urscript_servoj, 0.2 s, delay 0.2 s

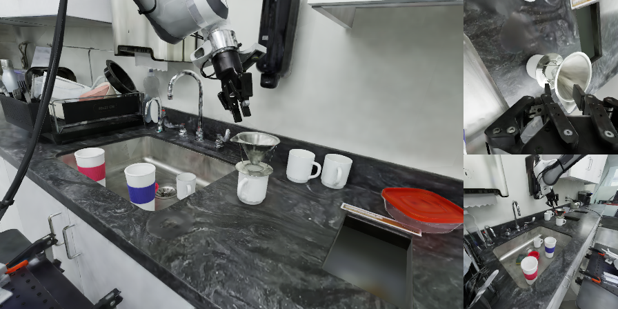R joints -29 17 31 -101 -40 101 -144, 585 -142 360, -16 -51 -84, -33 -78 53, 35. Camera 21 -470 498, 79 49 -36, 55 -83 8
servoj([-0.5094, 0.3004, 0.5410, -1.7704, -0.6940, 1.7695, -2.5179])
rq_move(150)

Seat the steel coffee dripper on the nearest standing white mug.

servoj([-0.5042, 0.3046, 0.5464, -1.7453, -0.6665, 1.7321, -2.5455])
rq_move(151)
